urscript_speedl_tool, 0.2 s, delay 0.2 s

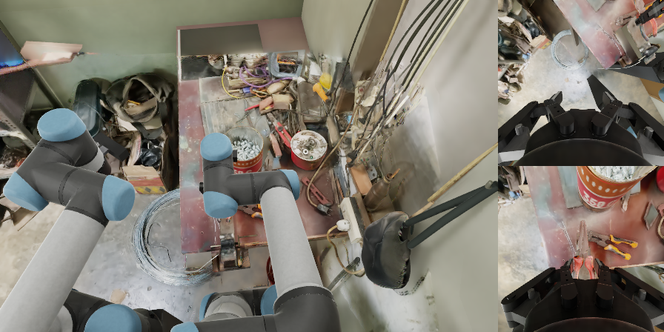R -77 935 446, 0 100 0, 100 0 0, 43. L -367 795 388, 0 100 -4, 83 -3 -56, 85. Camera 1098, 0 86 52, 100 0 0

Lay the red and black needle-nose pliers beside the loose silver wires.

speedl(in_tool([-0.009, -0.176, 0.202, 0.00, -0.02, -0.02]), a=5) # right
rq_move(246) # right
speedl(in_tool([0.000, 0.000, 0.000, 0.00, 0.00, 0.00]), a=5) # left
rq_move(0) # left
